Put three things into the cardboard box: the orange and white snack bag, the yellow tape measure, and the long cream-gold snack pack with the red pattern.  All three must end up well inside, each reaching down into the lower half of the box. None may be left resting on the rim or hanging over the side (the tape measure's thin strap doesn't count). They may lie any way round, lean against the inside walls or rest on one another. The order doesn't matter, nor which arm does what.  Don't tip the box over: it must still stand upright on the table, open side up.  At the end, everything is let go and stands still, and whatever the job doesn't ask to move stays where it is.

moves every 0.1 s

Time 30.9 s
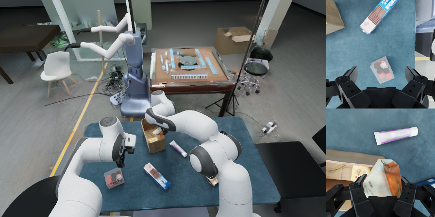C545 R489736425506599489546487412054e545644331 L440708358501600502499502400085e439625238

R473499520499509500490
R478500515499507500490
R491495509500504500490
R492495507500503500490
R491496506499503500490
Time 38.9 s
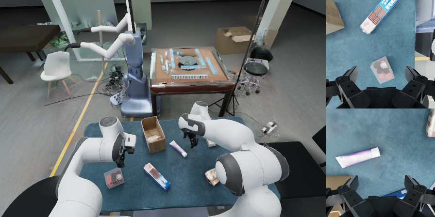C545 R536741401483597484540492409085e564624307 L440708358501600502499502400085e439625238

R532508481500499505500
R522504489
R515503490500499503500
R519505488500499503500
R532508481500500504500
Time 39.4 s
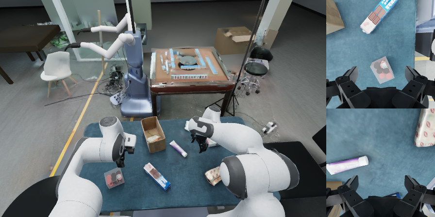C545 R550745394478596483541494409085e566622302 L440708358501600502499502400085e439625238

R522504488
R516503490500499503500
R519504488500498503500
R531508481500499505500
R521504488500500503500
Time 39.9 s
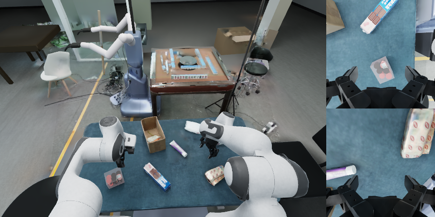C545 R563748387473595483542496409085e569621299 L440708358501600502499502400085e439625238

R516503490500499503500
R520504488500498503500
R533507481500499504500
R522504488500500503500
R515503490500499503500
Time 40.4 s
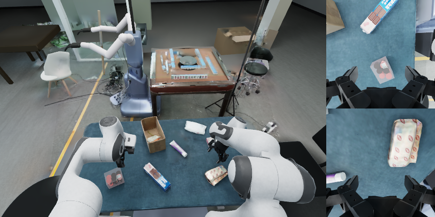C545 R574750381469593482543497410085e571621298 L440708358501600502499502400085e439625238

R519505488500499503500
R532509482500500504500
R521506489500499503500
R513510493500499503500
R514514492500499503500
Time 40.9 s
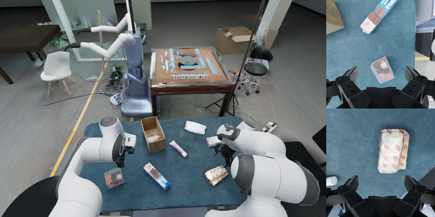C545 R585755374465592481545498411085e574621299 L440708358501600502499502400085e439625238

R523518489500500503500
R520514492500500503500
R507512498
R502512500
R502513501
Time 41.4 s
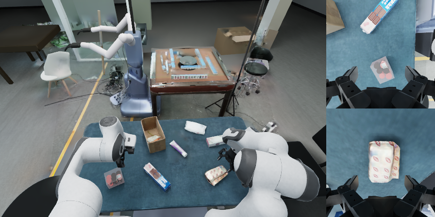C545 R592762371463591480545499411085e578624303 L440708358501600502499502400085e439625238

R502510501
R502507501
R502506501
R502507501
R502508501
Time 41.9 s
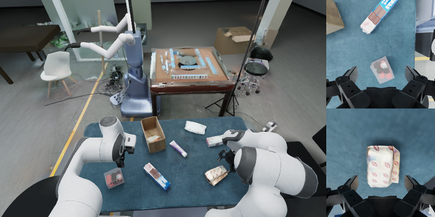C545 R592765370463591480545499411085e580625306 L440708358501600502499502400085e439625238

R502507501
R501503501
hold
R500499502
hold
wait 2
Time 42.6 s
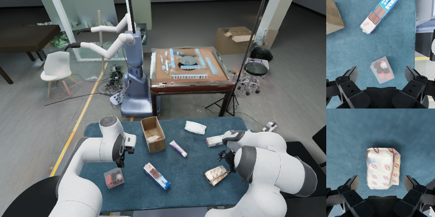C545 R593767371463591481545499411085e581626307 L440708358501600502499502400085e439625238

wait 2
R502509499
R504518498
R505526499500499500500
R503523500
R501516501
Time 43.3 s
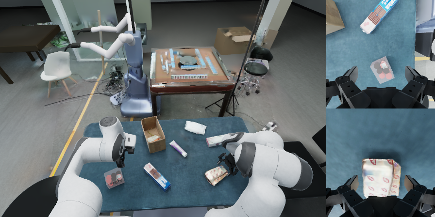C545 R594776370462590480546499411085e583629313 L440708358501600502499502400085e439625238

R500512501
R500511501
R500511501
R500509501
R500506501
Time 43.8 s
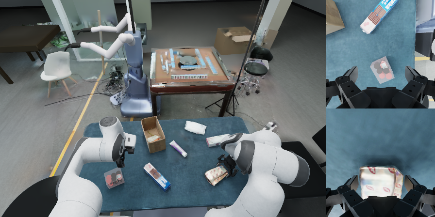C545 R594781370462590480546499411085e585631316 L440708358501600502499502400085e439625238

R500506501
R501507501
R500506501
R500503501500500500460
R500501501500500500460
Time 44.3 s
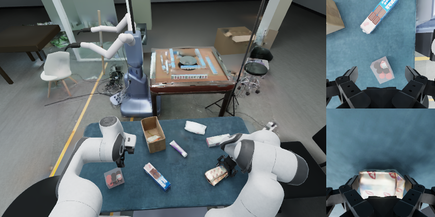C545 R594783370462590480546499411077e586633317 L440708358501600502499502400085e439625238

R500501501500500500460
R500502500500500500460
R499502500500500500460
R499502500500500500460
R499502500500500500460
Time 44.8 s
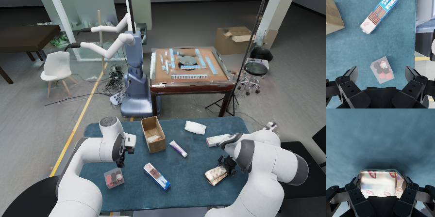C545 R595783370462590480546499411068e585632317 L440708358501600502499502400085e439625238

R499502500
R499502500
R499502500
R499502500
R499502500
R499489500
R499477500
R497457501501498499490
R495448501500496498490
R485452506500490496490
